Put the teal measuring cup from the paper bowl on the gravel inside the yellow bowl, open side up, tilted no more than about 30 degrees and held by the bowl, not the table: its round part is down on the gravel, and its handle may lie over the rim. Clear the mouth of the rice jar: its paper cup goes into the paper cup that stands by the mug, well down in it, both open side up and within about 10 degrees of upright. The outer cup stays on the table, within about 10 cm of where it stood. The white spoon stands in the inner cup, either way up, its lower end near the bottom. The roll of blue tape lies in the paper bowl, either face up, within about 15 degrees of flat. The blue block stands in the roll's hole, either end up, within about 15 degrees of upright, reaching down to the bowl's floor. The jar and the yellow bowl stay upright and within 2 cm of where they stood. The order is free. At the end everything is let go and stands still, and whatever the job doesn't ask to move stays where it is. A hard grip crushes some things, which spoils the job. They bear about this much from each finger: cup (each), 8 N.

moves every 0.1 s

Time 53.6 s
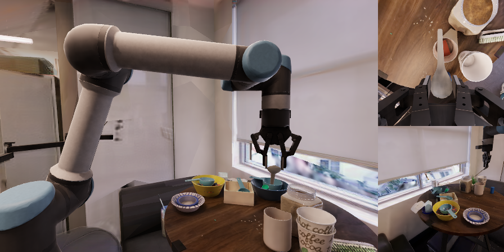C503 R563537379497600494592500460033

R560467458462500516490
R549476467470500513490
R538482474476500510490
R525489483484500506490
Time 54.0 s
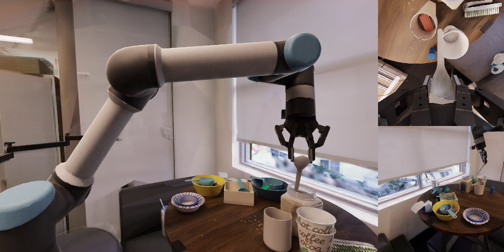C503 R575531371486594469592500460033

R515493490491500504490
R507496495495499502490
R503497498
R501498499
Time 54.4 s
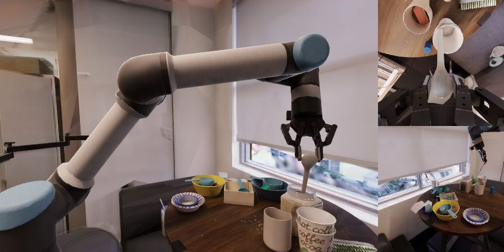C503 R578529368484591462592500460033

hold
hold
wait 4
R501502498498501501490
R503504496496501502490
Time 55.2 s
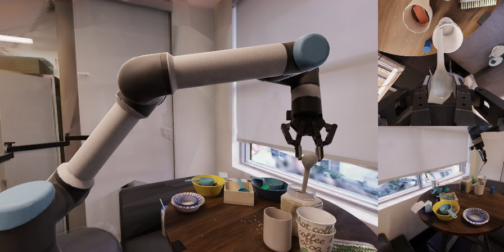C503 R578529368483591461592500461033

R506511491492501504490
R508518488488500505490
R509530487486500506490
R509539487486500506490
